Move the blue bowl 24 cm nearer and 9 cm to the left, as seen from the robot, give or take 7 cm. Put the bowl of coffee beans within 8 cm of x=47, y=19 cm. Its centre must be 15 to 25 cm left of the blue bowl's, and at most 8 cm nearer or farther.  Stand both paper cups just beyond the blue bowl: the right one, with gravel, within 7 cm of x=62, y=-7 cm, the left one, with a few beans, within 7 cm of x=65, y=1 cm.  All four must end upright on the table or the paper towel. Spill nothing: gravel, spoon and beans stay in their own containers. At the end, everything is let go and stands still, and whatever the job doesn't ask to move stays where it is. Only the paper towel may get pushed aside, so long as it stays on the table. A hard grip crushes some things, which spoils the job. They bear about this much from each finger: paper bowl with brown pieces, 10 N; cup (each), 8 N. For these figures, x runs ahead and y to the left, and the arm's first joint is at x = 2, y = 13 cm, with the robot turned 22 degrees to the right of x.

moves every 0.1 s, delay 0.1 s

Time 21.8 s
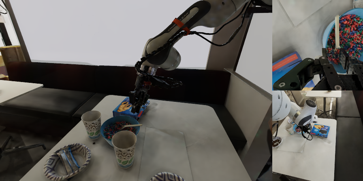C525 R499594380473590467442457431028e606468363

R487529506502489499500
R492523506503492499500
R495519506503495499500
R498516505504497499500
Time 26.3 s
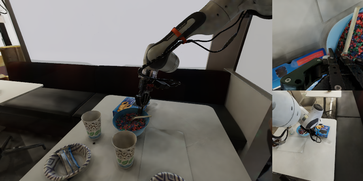C525 R511601391479593469446462425004e609471366

R549476467497498503495
R548477464498498503495
R545477459498498503495
R543477456499498503495
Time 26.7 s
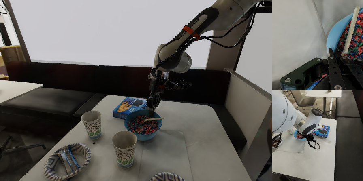C525 R524601385479592467447461425004e616464365

R541478454499498503495
R540479453
R540480453
R539481453
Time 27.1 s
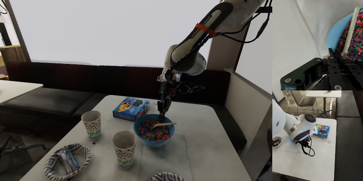C525 R535601374478592466448460425004e622457363

R538483455
R535485458
R531486465
R524491472
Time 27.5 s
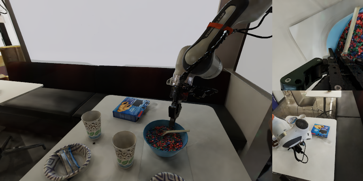C525 R544601363478591465448459425004e626452360

R518495479
R513497484
R508496488
R506497492
